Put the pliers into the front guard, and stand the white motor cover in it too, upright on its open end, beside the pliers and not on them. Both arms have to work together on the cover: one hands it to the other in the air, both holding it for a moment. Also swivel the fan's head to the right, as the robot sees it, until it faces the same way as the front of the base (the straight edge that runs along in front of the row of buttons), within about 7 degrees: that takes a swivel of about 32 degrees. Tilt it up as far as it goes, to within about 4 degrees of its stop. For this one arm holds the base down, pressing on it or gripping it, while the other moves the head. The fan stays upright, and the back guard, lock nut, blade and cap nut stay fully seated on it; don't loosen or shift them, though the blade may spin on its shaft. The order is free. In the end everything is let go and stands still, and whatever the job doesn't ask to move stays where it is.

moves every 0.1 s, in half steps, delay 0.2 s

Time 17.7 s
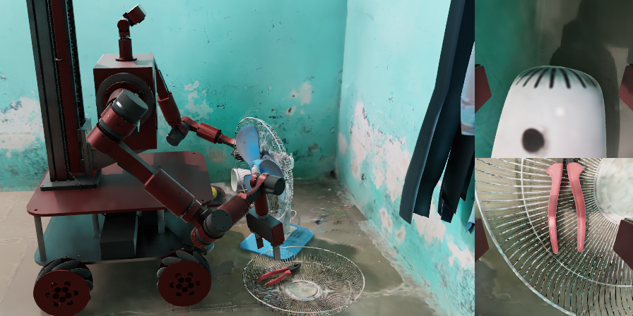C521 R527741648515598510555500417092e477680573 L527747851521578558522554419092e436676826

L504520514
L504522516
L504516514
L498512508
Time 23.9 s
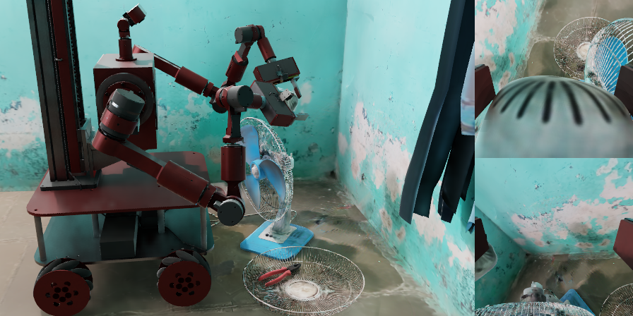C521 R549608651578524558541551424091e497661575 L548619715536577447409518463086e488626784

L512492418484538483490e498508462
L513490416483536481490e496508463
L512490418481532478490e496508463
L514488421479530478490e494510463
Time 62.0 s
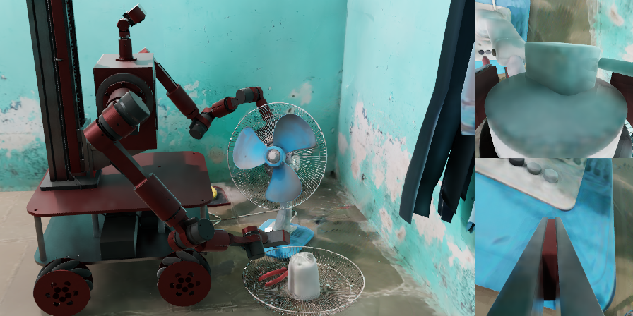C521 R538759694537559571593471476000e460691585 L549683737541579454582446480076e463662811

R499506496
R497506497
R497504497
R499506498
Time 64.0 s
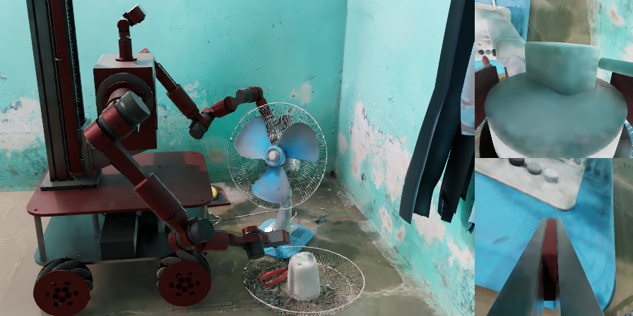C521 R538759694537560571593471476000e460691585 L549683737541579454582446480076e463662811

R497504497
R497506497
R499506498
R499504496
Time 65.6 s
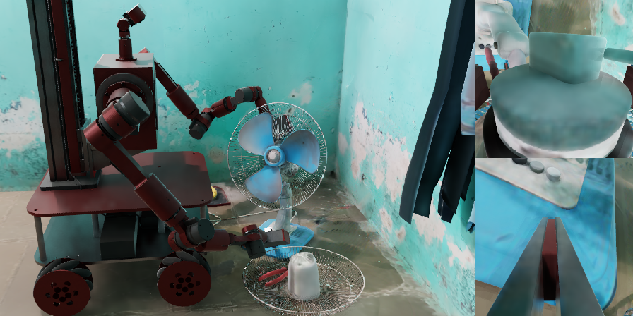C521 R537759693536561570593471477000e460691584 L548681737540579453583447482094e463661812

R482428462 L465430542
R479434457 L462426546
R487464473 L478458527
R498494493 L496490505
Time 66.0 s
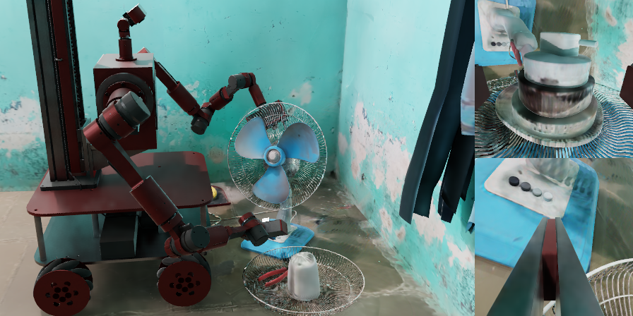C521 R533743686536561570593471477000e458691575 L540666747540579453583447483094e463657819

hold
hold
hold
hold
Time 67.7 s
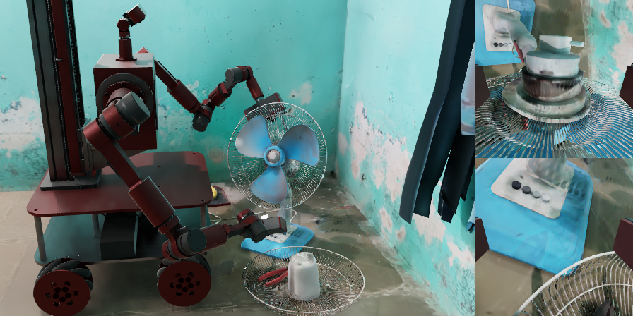C521 R533742685537561570593471477091e457691572 L540663748541578453583446483094e463655822

hold
hold
hold
hold
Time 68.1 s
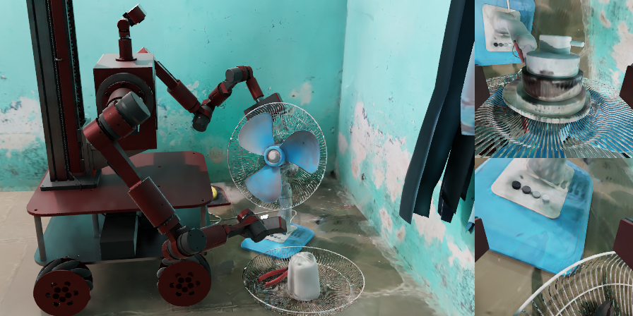C521 R533742685537561570593471477091e457691572 L540663748541578453583446483094e463655822

hold
hold
hold
hold
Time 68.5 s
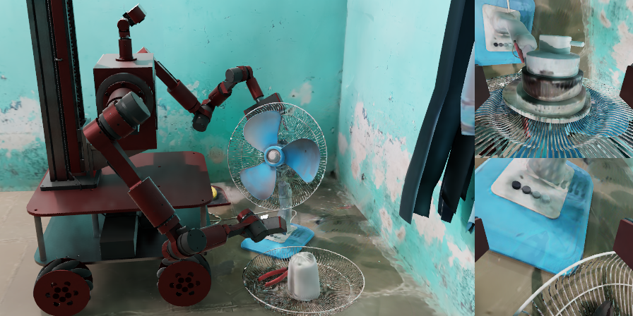C521 R533742685537561570593471477091e457691572 L540663748541578453583446483094e463655822

hold
hold
hold
hold
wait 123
done
